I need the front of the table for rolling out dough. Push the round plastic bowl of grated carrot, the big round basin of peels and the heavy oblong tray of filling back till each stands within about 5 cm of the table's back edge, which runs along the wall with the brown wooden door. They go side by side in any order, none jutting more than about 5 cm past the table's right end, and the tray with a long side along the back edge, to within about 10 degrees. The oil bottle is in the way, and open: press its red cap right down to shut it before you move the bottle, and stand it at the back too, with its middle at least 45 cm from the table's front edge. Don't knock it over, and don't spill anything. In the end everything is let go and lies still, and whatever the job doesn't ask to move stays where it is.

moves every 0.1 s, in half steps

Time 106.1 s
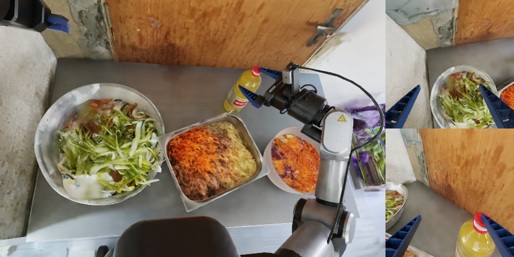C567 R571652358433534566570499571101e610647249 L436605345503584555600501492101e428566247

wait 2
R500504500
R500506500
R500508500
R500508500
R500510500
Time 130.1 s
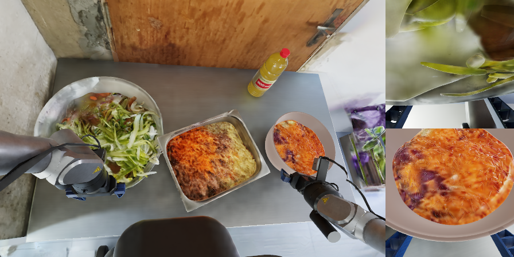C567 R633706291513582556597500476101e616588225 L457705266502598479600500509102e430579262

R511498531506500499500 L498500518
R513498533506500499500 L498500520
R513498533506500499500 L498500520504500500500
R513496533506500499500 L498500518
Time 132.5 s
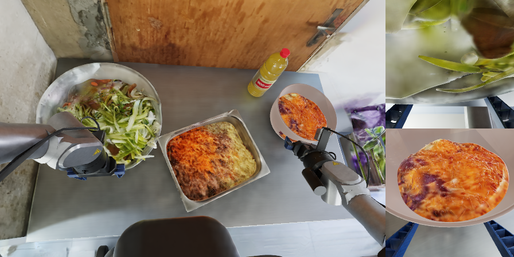C567 R644706325517569570597500477101e623610230 L455705282501599488600500509102e427582263

R511494533506502499500 L499502516
R509494533508502501500 L498502518
R509496533506500501500 L498500520504500500500
R511496533506500499500 L499500516
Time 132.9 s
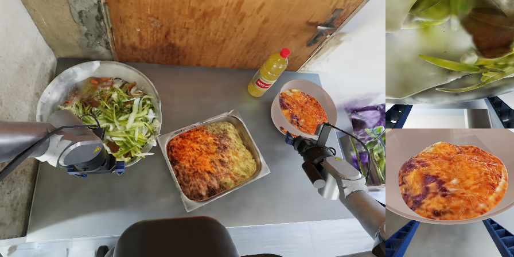C567 R646706331517566573597500477101e623615232 L455705284501599489600500509102e427583264

R511494533506500499500 L498500518e492508503
R509496533506500499500 L498500520504500500500e490510503
R509494533506502499500 L498500518
R509494533506500499500 L498500518
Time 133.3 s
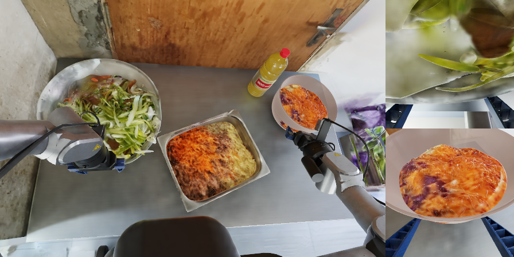C567 R647706337518564575597500477101e622619235 L455705287501600490600500509102e426584264

R509494533 L498500518504500500500
R511496533506500499500 L498500518
R509494535506502499500 L498500518
R509496531506502499500 L498500518
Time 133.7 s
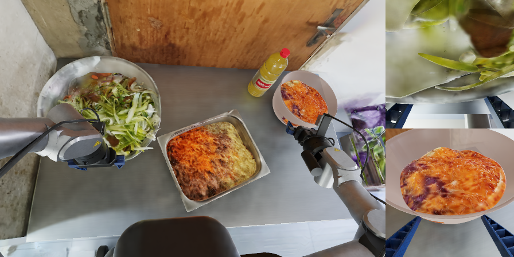C567 R649706343519561577597500476101e621622238 L454705290501600492600500509102e426585264

R509496531506500499500 L499502516504500500500
R509496531506500501500 L499502516
R509496531506500499500 L498500518
R509496531506500499500 L498500518
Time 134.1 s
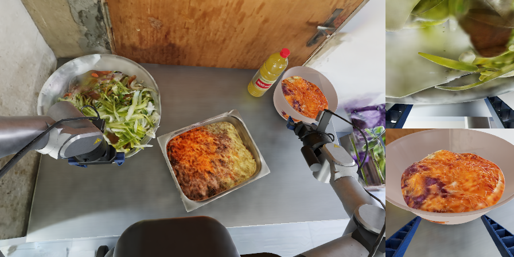C567 R651706348519558579597500477101e620627241 L454705292501600493600500509102e426585265

R509498531506500499500 L499500516504500500500
R509498531 L499500516
R507496531506502499500 L498500518e490510503
R507496533506502499500 L498500518e488512503
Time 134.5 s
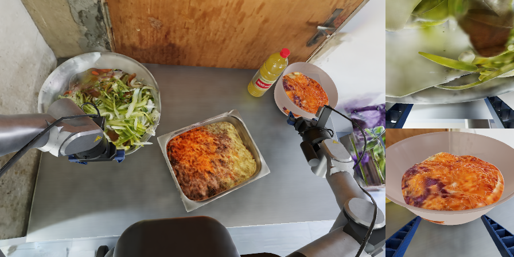C567 R653706354520555581597500476101e617631245 L454705295500600495600500509102e425586265

R507498531506500501500 L498502518504500500500
R508496523 L498500518
R505496516 L498500518
R500494500 L500490504498500500500
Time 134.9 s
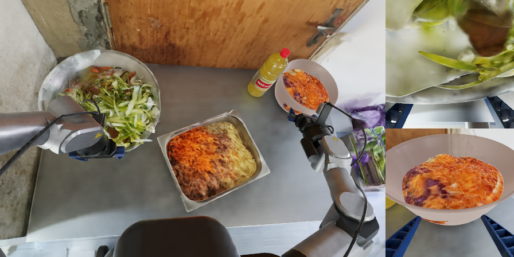C567 R654706358519554582597501477101e615634248 L454704297500600496600500508102e425587266

R495492486 L503482488496500498500
R492492477 L504478482494500497500
R494498471 L504478480494500499500
R494498471 L506478482494500499500
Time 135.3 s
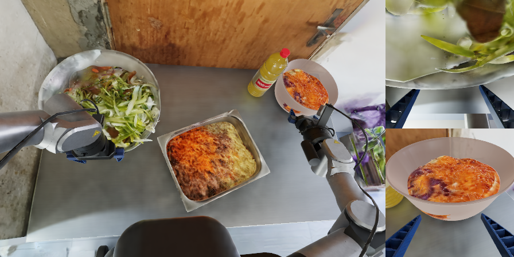C567 R652703354519553583597501477101e618630243 L454700294501600492600500508102e423585264

R498502480 L503486488e488500495
R491466463 L508450475490500499500
R485428442 L512412455484500499500
R496448457 L514436477492500497500
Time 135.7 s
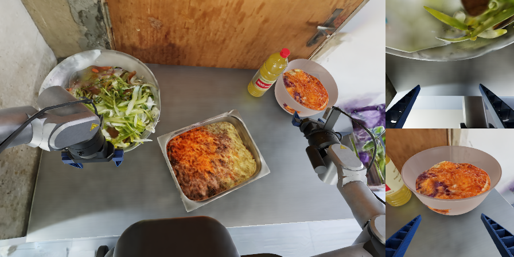C567 R650695348520553583597502476101e622622235 L455690288501599485600500509102e421582260

R500494482 L506482497
R499510494
R500506498
R500504498
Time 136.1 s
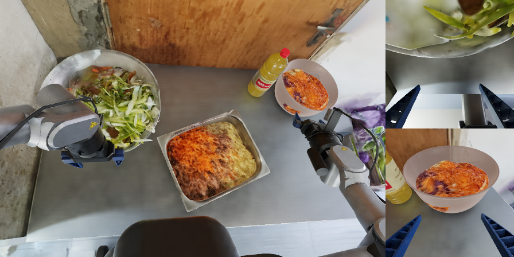C567 R650694346520553582597501477101e622620234 L456688288502599484600500509102e420581259

hold
R500504498
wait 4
R500498500e500498500
R500490502502502500500e500496498
R499474506506506503500e501490494
R499462506506508503500e503484492
